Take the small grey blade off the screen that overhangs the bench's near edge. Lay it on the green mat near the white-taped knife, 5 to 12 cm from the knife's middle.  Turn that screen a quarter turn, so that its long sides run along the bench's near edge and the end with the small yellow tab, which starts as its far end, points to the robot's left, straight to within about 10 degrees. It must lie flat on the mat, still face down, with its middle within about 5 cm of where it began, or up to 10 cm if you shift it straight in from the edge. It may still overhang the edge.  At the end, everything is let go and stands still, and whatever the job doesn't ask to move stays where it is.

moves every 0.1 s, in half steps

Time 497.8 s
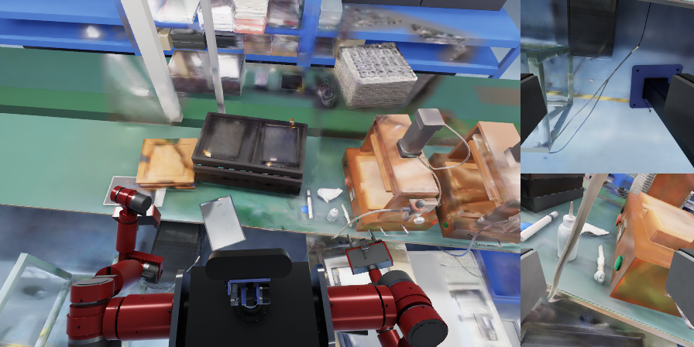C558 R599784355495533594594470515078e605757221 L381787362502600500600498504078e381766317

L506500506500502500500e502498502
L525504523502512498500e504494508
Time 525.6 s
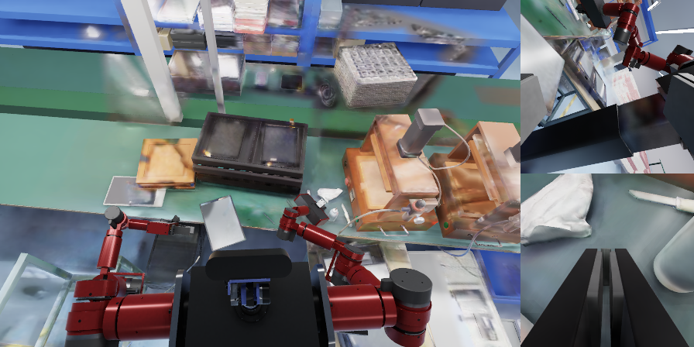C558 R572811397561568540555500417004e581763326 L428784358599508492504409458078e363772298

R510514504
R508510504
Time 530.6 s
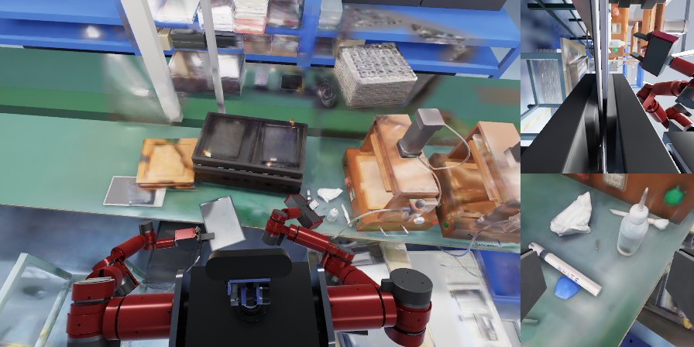C558 R559787383561569540555500417078e571760325 L447815364599500515500400500003e363763314

hold
hold
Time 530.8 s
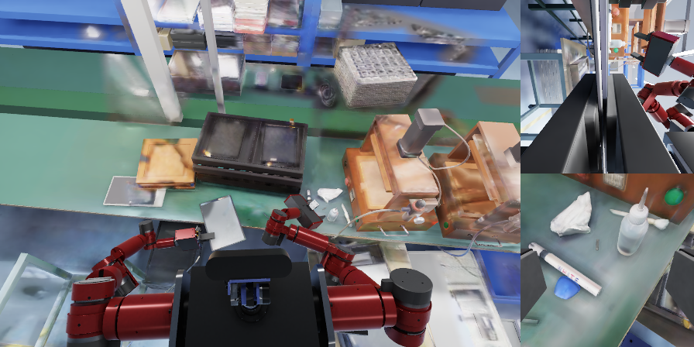C558 R559787383561569540555500417078e571760325 L447815364599500515500400500003e362763314

hold
L510500498500484500498
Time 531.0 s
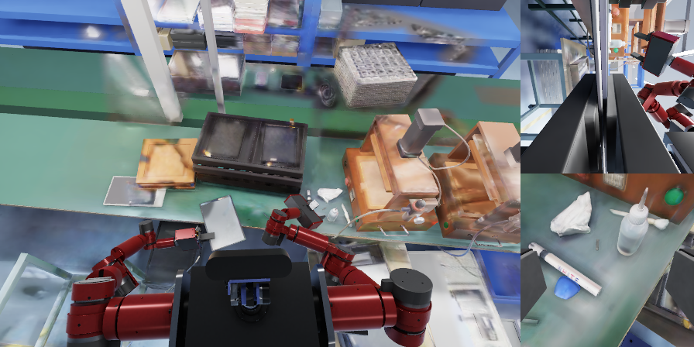C558 R559787383561569540555500417078e571760325 L448815365598500519500400500003e361764312

L520500497500468500498
L521504487498468500498
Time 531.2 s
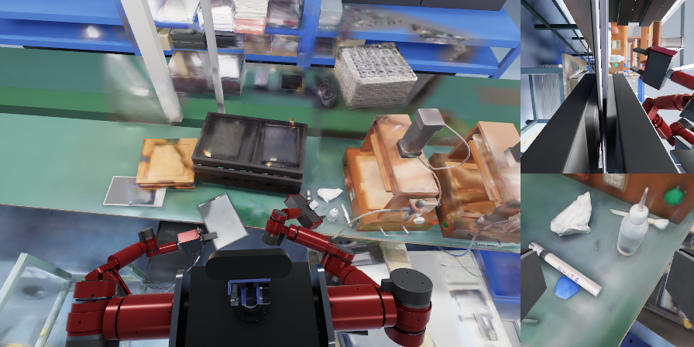C558 R559787383561569540555500417078e571760325 L450815365595500531500400499003e357767304

L522502491498466500498e493546402
L524500493500466498498e513552395
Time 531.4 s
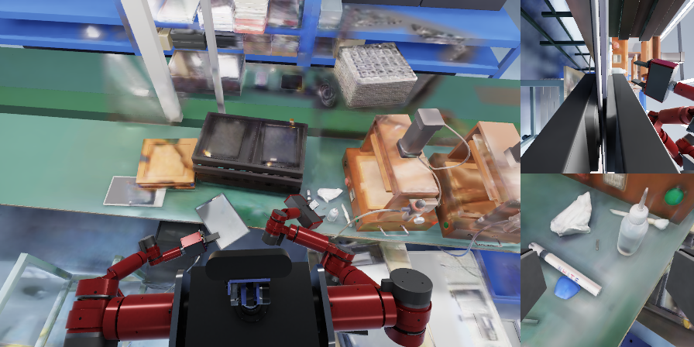C558 R559787383561569540555500417078e571760325 L452815365591501541501400500003e356771297

L524500495500464498498
L526500499498464498498
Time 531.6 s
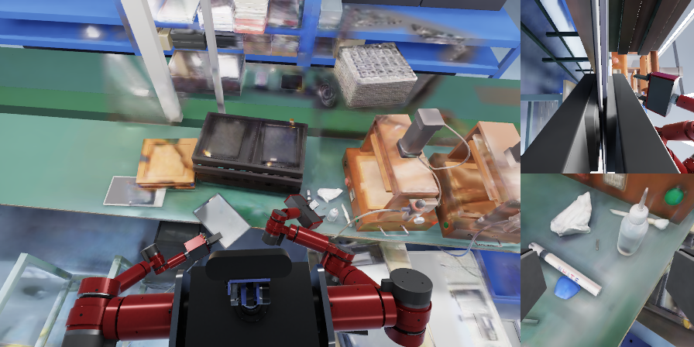C558 R559787383561569540555500417078e571760325 L455815365583500556501400499003e360777284

L528500499498466498498
L528500503498466498498e587538404
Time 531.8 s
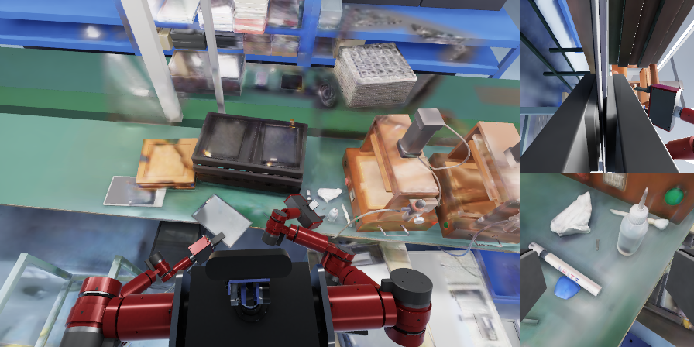C558 R559787383561569540555500417078e571760325 L458815365575500566501400499003e368781275

L526498505498464498498e609532401
L516498505498478498498
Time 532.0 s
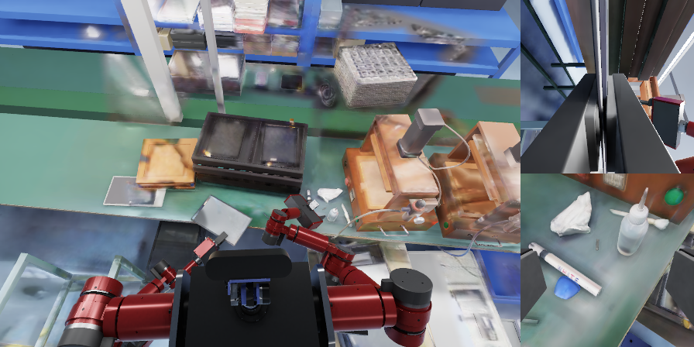C558 R559787383561569540555500417078e571760325 L460815366567500575501400500003e378784266

L516500505500480496498
L519500511500468500498
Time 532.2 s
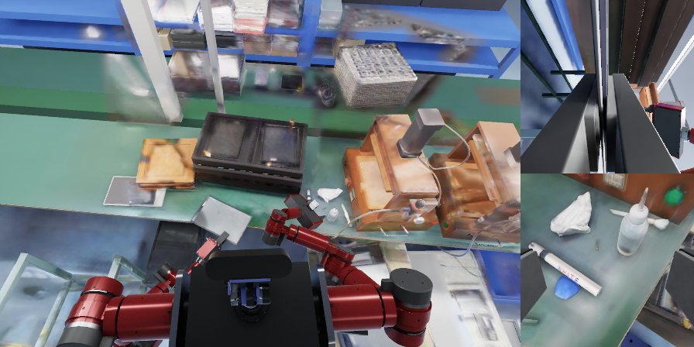C558 R559787383561569540555500417078e571760325 L461815367559500580501400499003e385784262

L518498507498480498498
L516498509498480498498
